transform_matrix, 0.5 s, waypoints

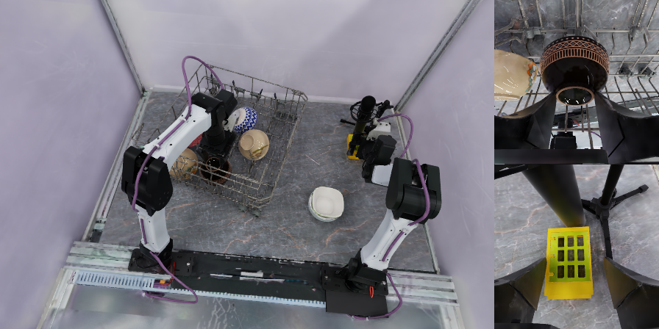R 499 -374 50, 92 -5 -38, -6 -100 -1, 80. L 309 167 154, 10 -2 -100, -28 -96 -1, 52. Camera -161 27 940, 51 4 -86, 9 -100 1
right matrix: 0.380 -0.057 0.923 0.499 -0.030 -0.998 -0.049 -0.374 0.924 -0.009 -0.381 0.050; gripper: 0.080
left matrix: 0.954 -0.284 0.096 0.309 -0.283 -0.959 -0.019 0.167 0.097 -0.009 -0.995 0.154; gripper: 0.052

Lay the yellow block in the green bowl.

right matrix: 0.387 -0.046 0.921 0.495 -0.025 -0.999 -0.039 -0.371 0.922 -0.008 -0.388 0.050
left matrix: 0.955 -0.285 0.082 0.307 -0.284 -0.959 -0.018 0.167 0.083 -0.006 -0.997 0.154; gripper: 0.066
